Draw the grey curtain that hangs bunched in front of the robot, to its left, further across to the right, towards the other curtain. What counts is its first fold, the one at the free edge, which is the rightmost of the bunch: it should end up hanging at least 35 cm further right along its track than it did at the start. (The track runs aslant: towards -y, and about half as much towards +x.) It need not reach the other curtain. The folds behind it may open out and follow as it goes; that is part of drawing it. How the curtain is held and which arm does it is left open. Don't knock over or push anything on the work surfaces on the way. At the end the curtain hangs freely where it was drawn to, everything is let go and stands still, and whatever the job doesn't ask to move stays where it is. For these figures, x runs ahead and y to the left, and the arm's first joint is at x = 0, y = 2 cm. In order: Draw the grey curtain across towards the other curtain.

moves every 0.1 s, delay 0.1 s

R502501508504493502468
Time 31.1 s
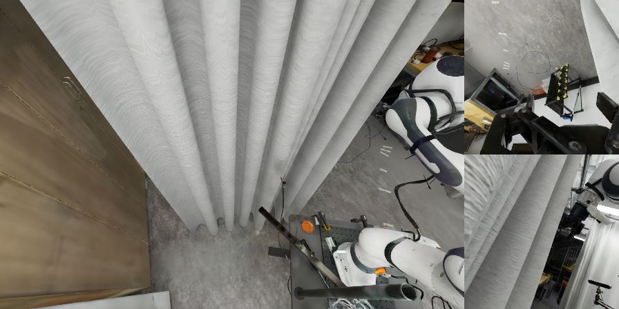C556 R669644394532588534407522530087e645612254

R504501516507487505468
R504503522511481507469
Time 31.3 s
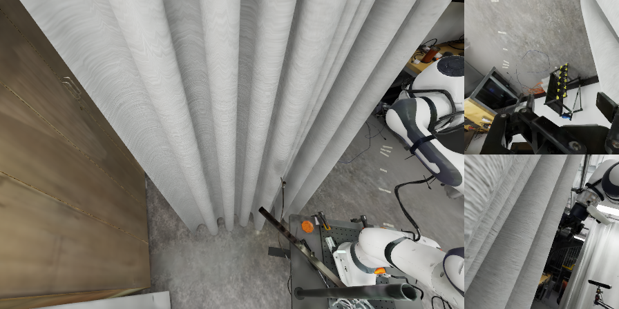C556 R670643397531587538406521527071e646612254

R503504522512478509484
R498503520513477510500
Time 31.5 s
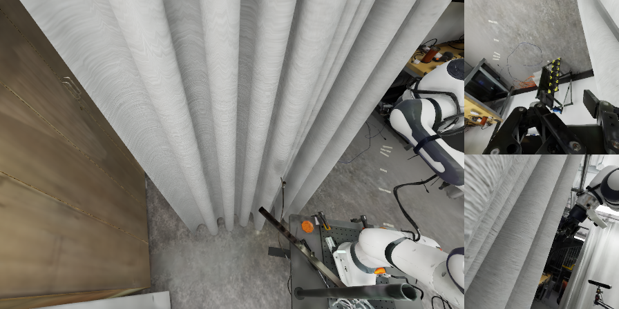C556 R671644401523586545403517518055e648612253

R494502517513477510500
R490501515513477510500
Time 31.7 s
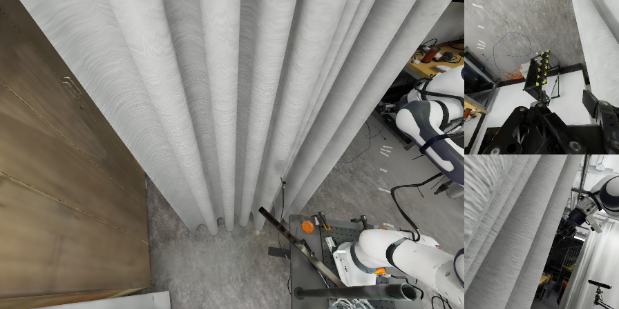C556 R672645405514584552401511507055e651612253

R488500514514476509500
R486499513514476509500
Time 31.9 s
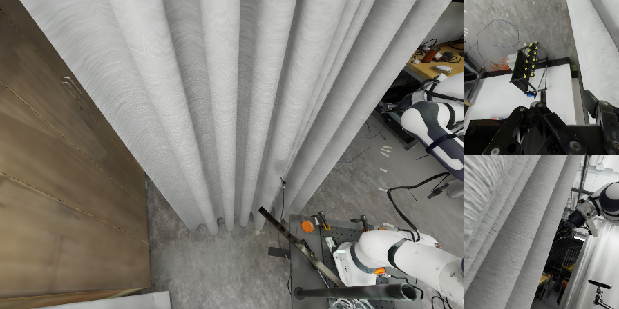C556 R671645409504581559400507496055e655612253

R484499512514476509500
R482499511514477510500
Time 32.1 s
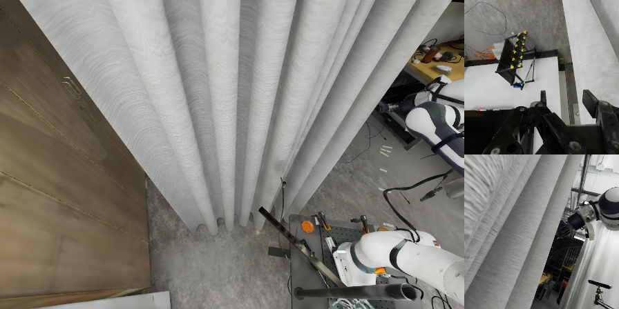C556 R670646412493577563401504485055e660612253

R480498510514477510500
R477497509514477510500
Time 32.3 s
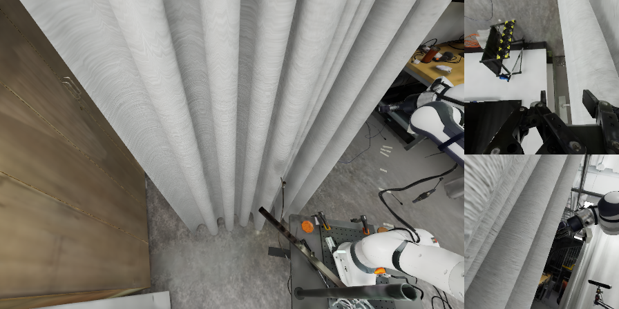C556 R668647414483572567404501473055e665612253

R475497508514477510500
R473496507514477510500
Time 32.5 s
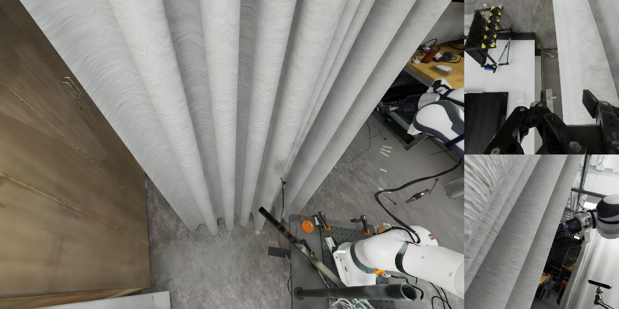C556 R666647416472568568407500463055e670613255

R471495507514476511500
R470495505514477510500
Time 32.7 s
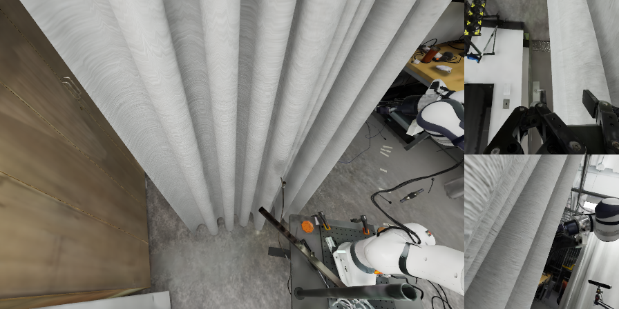C556 R662648418462562568412499452055e676614256

R472493504513480510500
R475491503511483509500
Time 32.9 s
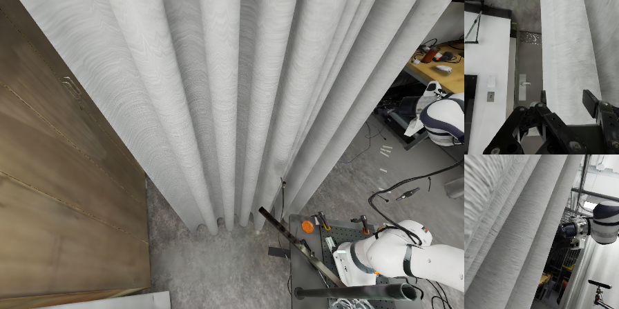C556 R659649420452557567418499442055e682615258

R479489501510486508500
R482488500508489507500
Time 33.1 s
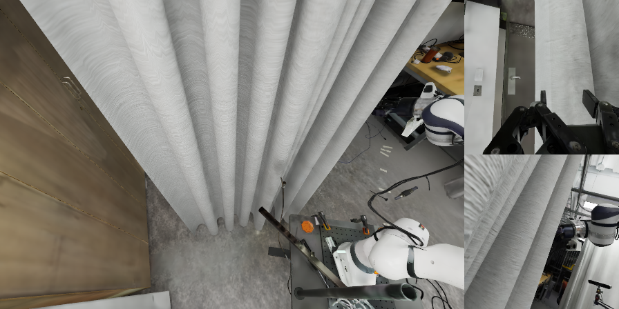C556 R656649420446553565423499437055e686617260

R484487500507491507500
R485487500507491507500
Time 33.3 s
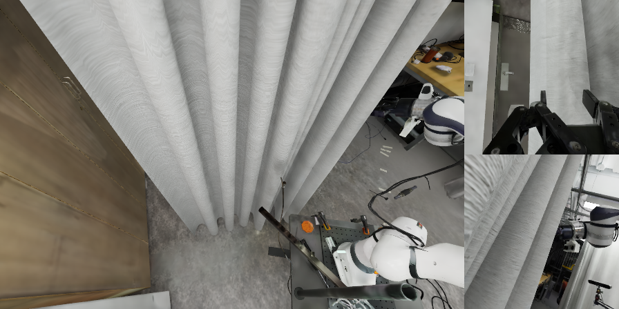C556 R654650421442551564426499433055e689618261

R486487501507491506500
R486487501507491506500
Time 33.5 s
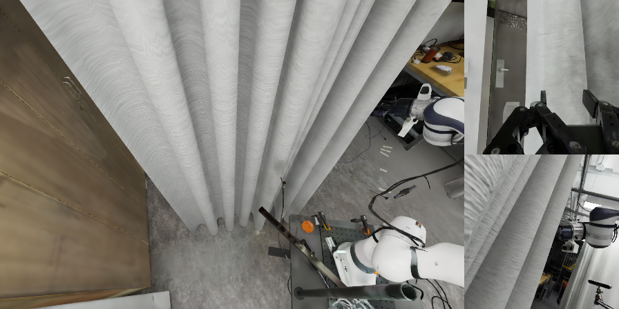C556 R652649421439549563428500431055e691618262

R489487500505493506500
R492487499504495506500
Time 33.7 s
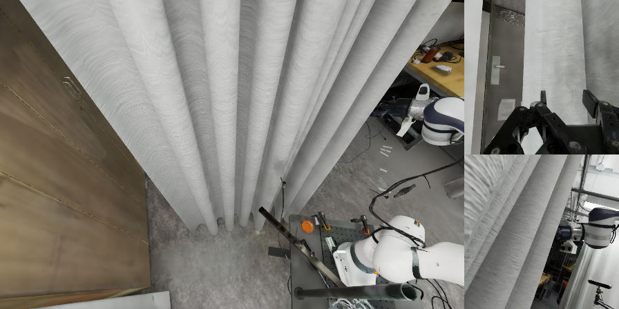C556 R651650422437547562430501428055e692619263

R494487498503497505500
R496487497503497504500
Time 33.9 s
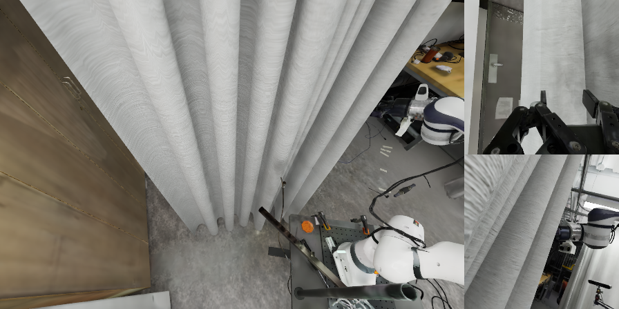C556 R651650422436546562431501428055e693619264

R496487497503497504500
R496487497502497504500
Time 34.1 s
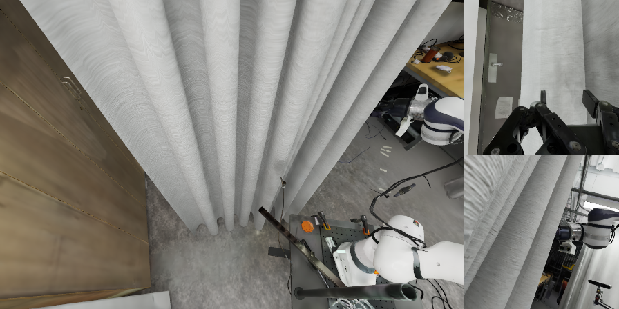C556 R651649422436546562431501428055e694620264

R496489497502498504500
R498493497501498503500
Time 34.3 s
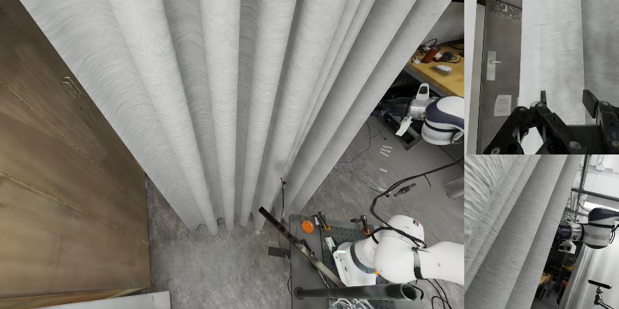C556 R650647421434544562432500427055e694620263

R499497498
hold
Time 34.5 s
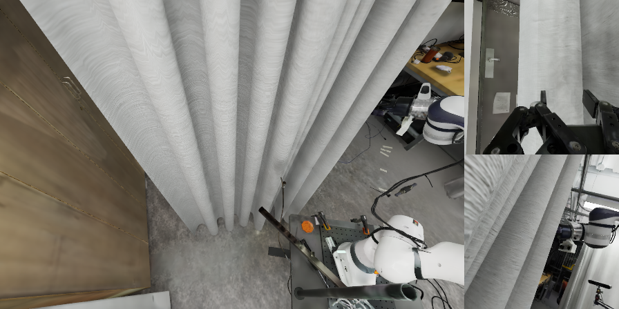C556 R650646421433542561432500426055e695621263

hold
hold
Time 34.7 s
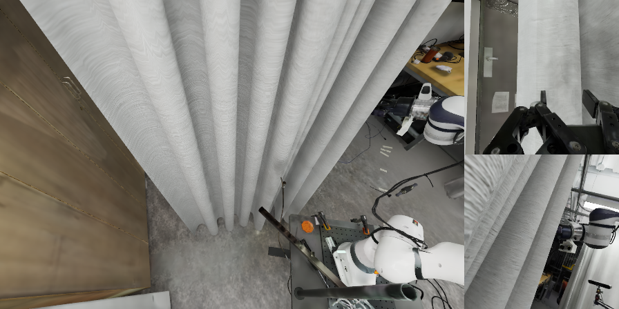C556 R650646421433542561433500426055e696621263

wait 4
R492501508
R485501513
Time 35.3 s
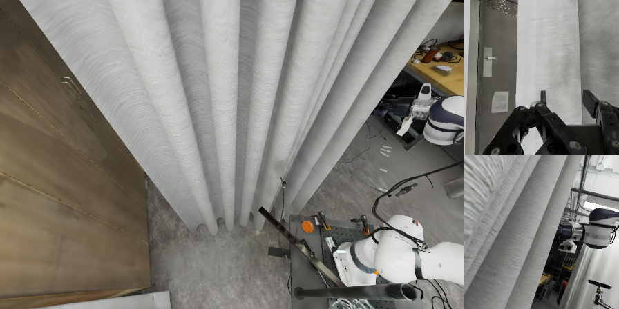C556 R649646421432542561433499426055e696621263

R481501517
R487502517
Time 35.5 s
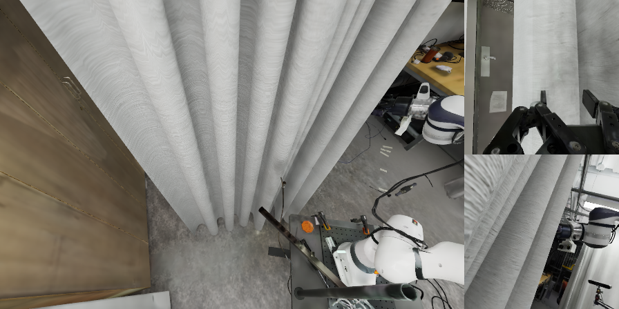C556 R646645421431541560434499425055e696621265

R491504518500503498500
R494504518500504498500
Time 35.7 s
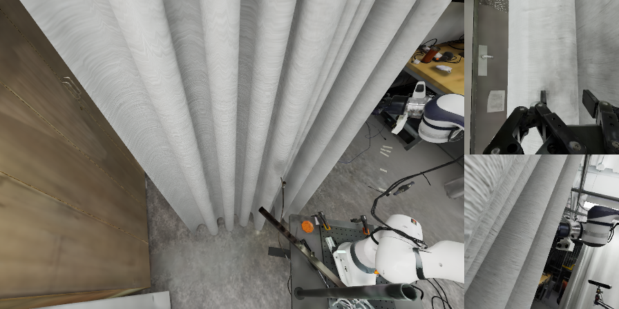C556 R643645423431541559435499424055e696620267

R495504517500504498500
R496504517500503498500
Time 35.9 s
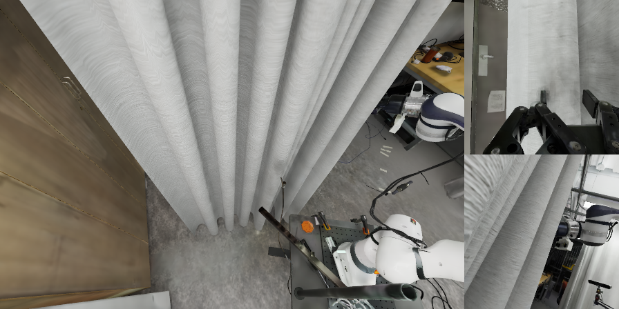C556 R642645424431541560434499425055e695620268

R496504516500503497500
R497503516500503497500
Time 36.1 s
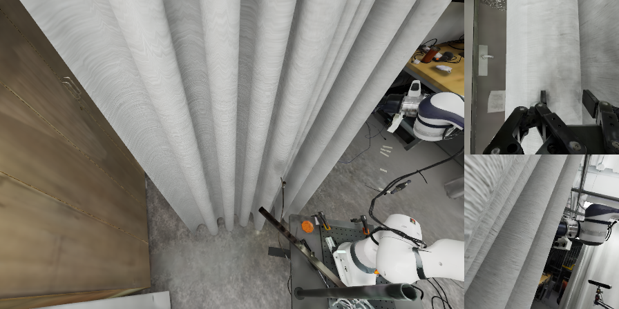C556 R641645425431541560434499425055e695619269

R497503516500503498500
R497503515500503498500
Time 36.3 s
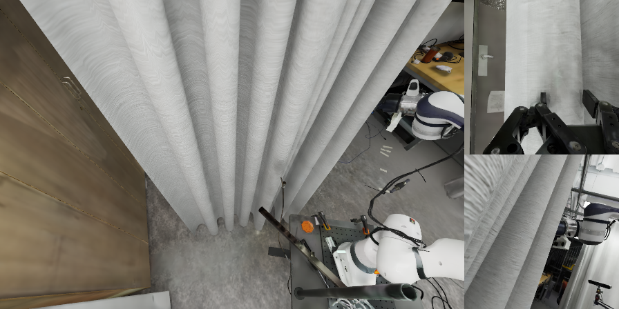C556 R640645426431541560434499425055e694619270

R500504513500503498500
R502503511500503498500
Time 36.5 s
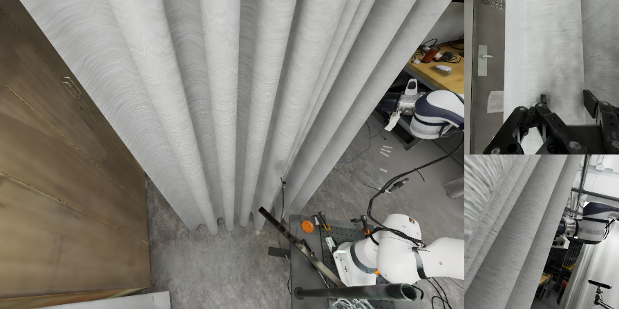C556 R639645427431541560434499425055e694619271

R503503509500503498460
R503503509500503498460
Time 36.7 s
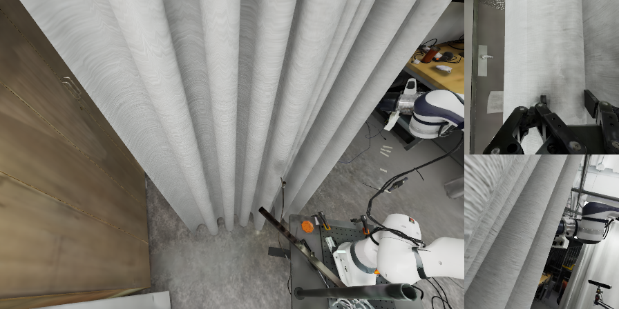C556 R639645427431541560434499425055e694619271

R503503508500503498460
R502503507500502498460
